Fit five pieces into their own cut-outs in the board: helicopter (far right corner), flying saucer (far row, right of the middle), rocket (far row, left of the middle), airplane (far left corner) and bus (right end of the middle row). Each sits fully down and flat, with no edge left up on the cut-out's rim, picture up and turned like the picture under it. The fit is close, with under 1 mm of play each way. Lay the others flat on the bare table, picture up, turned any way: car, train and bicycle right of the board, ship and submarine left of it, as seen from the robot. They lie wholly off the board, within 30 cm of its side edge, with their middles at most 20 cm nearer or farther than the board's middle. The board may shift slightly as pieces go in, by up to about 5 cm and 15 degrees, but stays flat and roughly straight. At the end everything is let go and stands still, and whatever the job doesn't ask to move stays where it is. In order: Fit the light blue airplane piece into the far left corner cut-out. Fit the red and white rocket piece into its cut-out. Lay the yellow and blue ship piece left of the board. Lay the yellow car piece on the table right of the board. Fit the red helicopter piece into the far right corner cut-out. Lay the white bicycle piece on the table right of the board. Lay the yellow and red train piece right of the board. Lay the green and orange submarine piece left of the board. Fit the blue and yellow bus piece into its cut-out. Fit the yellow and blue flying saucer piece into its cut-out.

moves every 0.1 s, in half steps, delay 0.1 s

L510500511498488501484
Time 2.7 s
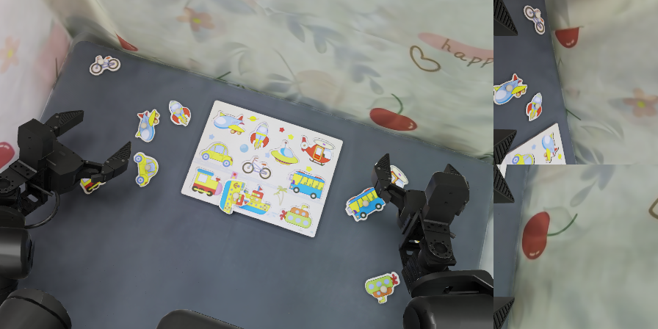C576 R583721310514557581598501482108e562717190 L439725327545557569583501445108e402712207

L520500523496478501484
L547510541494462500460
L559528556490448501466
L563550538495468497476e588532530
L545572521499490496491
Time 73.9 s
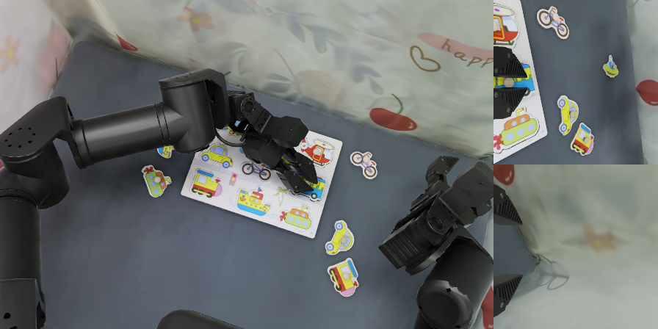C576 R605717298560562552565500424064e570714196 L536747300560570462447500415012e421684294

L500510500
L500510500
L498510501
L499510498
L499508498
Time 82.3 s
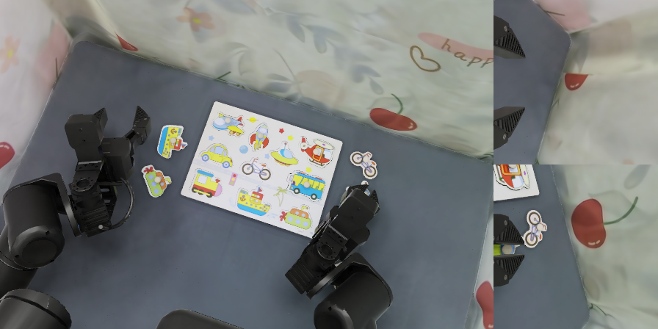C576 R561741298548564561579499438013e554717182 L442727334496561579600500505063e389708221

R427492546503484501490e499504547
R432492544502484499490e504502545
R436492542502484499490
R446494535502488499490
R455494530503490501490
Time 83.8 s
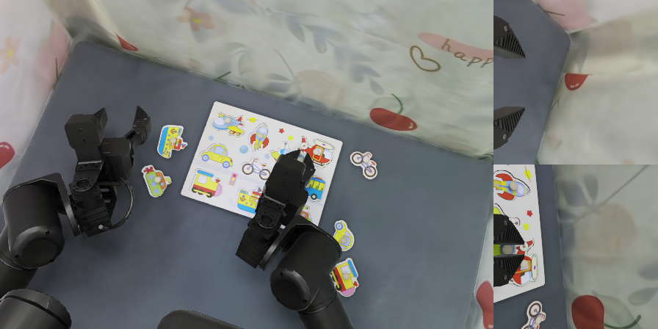C576 R531742315532563570591500458013e552718201 L442726334496561579600500505063e389708221

R477508518500494500490
R474512517500494500490
R478510516502494499490
R481510513e514496516
R490508508e520494515
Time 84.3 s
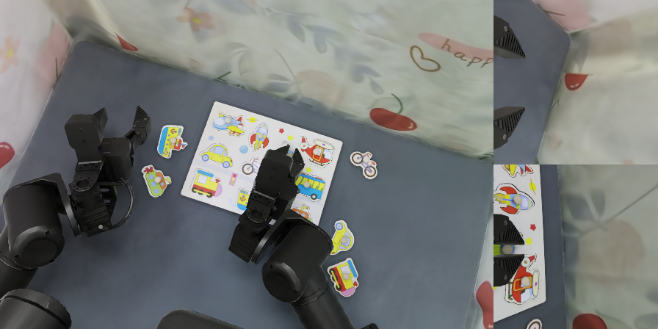C576 R525745318529563571592501462013e553717204 L442726334496561579600500505063e389708221

R497506505
hold
hold
R501496504
R501496504
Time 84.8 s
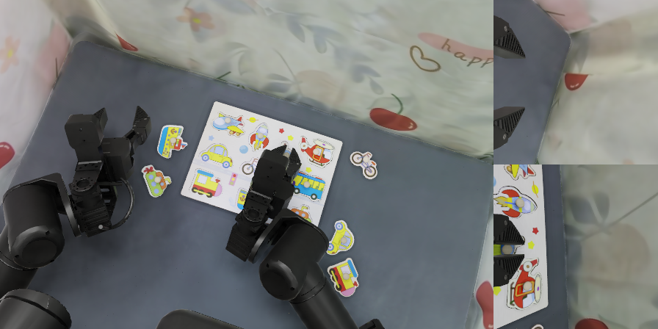C576 R525746319530563572592500462013e554717206 L442726334496561579600500505063e389708221

hold
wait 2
R501502502
R501506502
R500508500
R500508500
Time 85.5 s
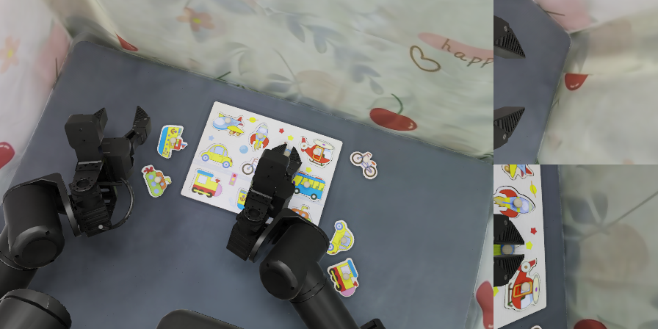C576 R525747319530563572592500462013e555717206 L442726334496561579600500505063e389708221

R500508500e517496507
R502508499e520496508
R502506499
R501508497
R499508498
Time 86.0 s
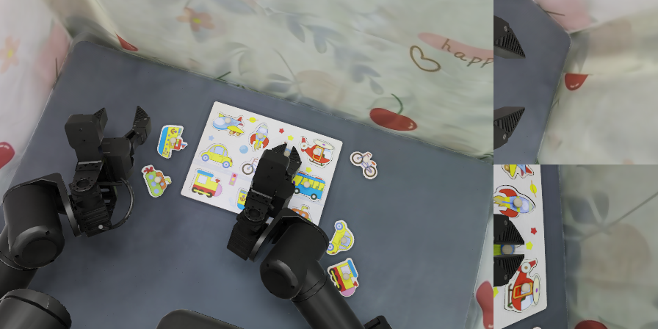C576 R525747320529562572592501462013e557716207 L442726334496561579600500505063e389708221

R499508498
R499508498
R499508498
R499508496
R499508496
R499508496
R499506496
R500504494
R502502493496498499490
R502502493
R503498497
R502500499
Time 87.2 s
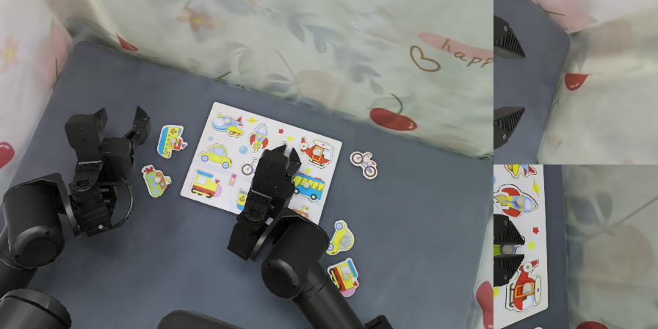C576 R525748319529563572593500463013e557716207 L442726334496561579600500505063e389708221

R503504501
R503504501e508496506
Re508496506
hold
hold
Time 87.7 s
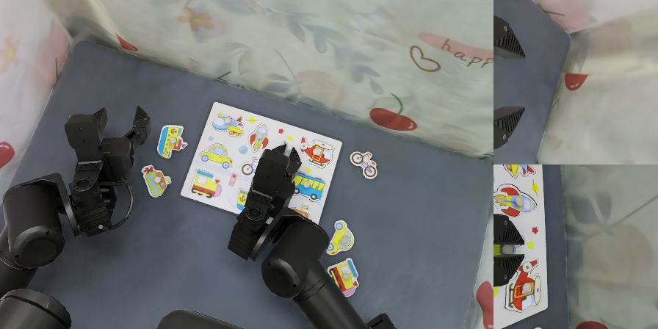C576 R525748319529563572593500463013e558716208 L442726334496561579600500505063e389708221

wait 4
R501502497500500500514
R501502497500500500514
R506484498500502500513
R506460498500502500507
R547440491503514501511
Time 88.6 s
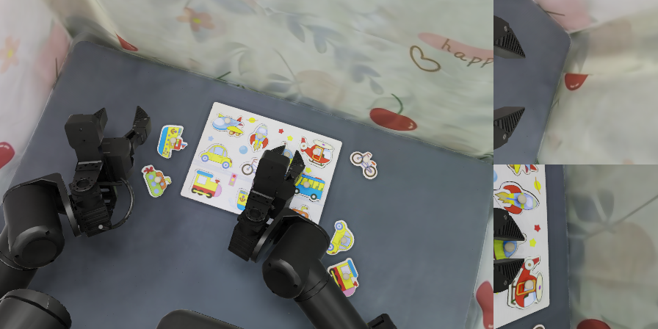C576 R526747318530564570593498462025e560716207 L442726334496561579600500505063e389708221

R587430484504524501510
R621446472504532499517
R632458466504536501513
R637464463503536501520e506506460
R637462463502536499515e494506464
